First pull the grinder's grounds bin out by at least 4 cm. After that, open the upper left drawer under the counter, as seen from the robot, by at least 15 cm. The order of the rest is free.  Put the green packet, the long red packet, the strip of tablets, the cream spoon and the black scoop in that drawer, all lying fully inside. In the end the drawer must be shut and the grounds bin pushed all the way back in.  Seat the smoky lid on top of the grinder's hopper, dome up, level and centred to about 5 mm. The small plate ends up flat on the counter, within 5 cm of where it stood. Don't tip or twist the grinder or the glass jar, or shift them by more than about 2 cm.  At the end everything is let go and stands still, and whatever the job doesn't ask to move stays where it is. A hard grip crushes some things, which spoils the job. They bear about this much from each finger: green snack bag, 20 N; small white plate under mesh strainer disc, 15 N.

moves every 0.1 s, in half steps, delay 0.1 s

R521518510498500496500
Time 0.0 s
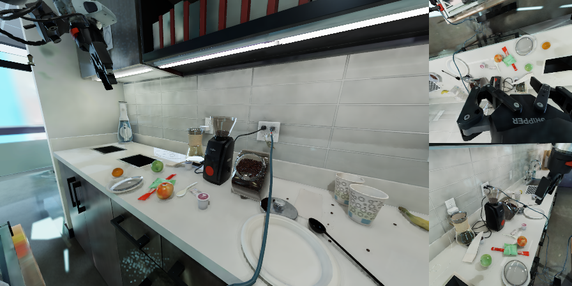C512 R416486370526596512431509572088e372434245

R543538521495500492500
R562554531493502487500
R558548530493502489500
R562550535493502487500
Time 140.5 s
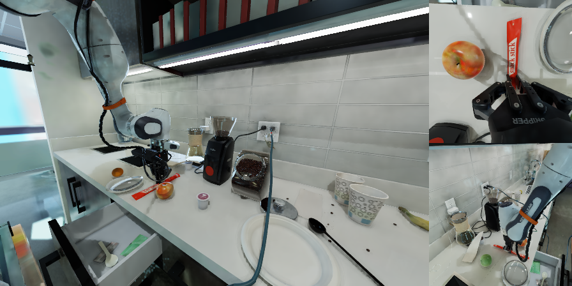C512 R438589399496600495413499550019e407437332

R500502494
R500502496
R500502496
hold
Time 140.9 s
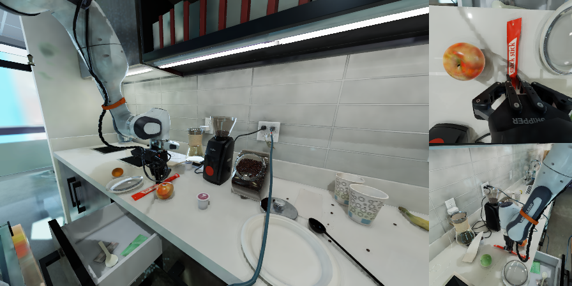C512 R437589399496600494413500550018e407437331

R500484498
R500468498
R496434494
R493404489500500500491
R487380487502502500495
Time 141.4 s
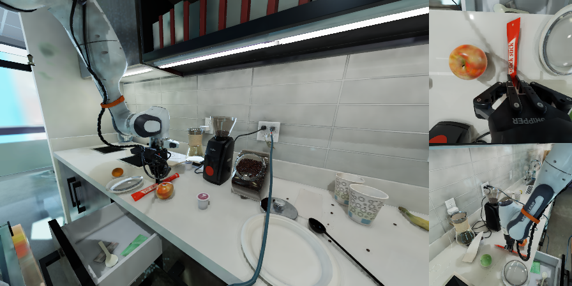C512 R438585397497600492413501549008e406434327

R483366485
R487392491
R490426495
R496458500
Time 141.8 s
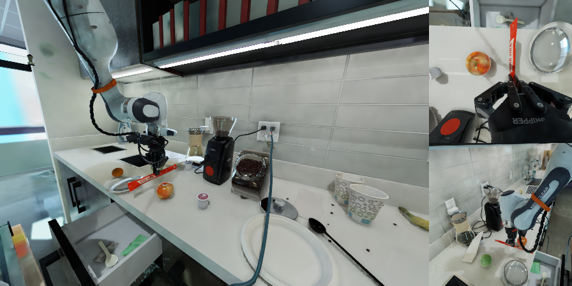C512 R436570395496600493413500549009e406428318

R500478504
R501486508
R503484512
R503484512
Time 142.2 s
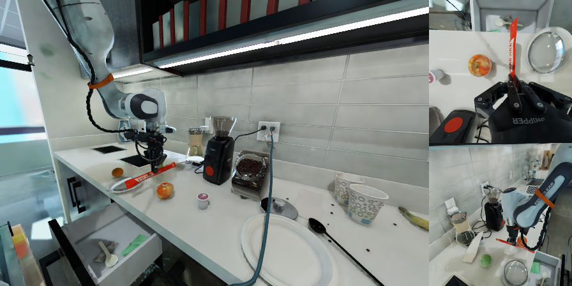C512 R435570394496600493413500550008e406427314

R503486512
R503488510
R503494508
R502498504
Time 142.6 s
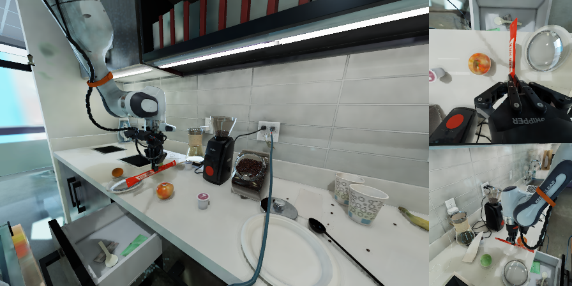C512 R436568395497600495414500550009e406426314

hold
hold
hold
hold
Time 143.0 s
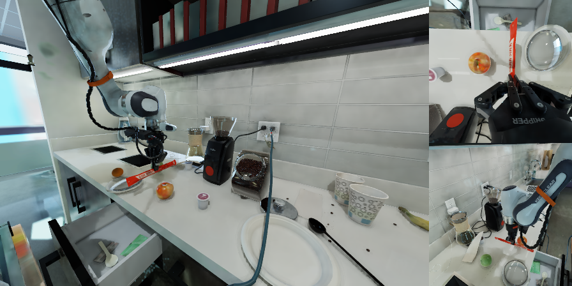C512 R436567395496600494414500550008e406426314

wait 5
R506530506502498498500
R509558513506498496500
R511582519509498493500
R510594523513498493500
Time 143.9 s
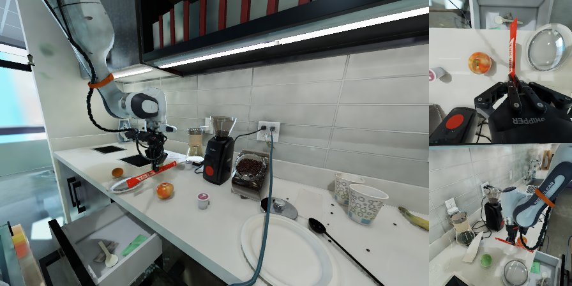C512 R437571396499600495414501550008e406428317

R505580518510498497500
R501560512508498501500
R501540508508500503500
R503528510508500503500
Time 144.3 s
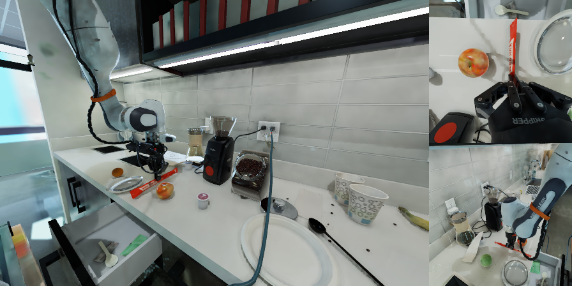C512 R437582397501600496413503550009e405432324

R503524512508500503500
R503518510508498503540
R501514510506498502540
R501508510506498502540
